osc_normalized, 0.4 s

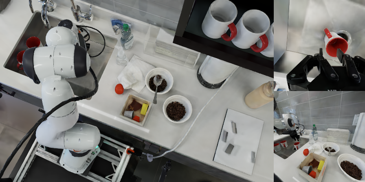R 476 270 14, 11 5 -99, -30 95 1, 39. Camera -8 -307 1401, 27 12 -96, 41 -91 0

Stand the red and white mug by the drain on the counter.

[0.019, 0.014, -0.056, -0.005, -0.020, 0.014, 0.06]
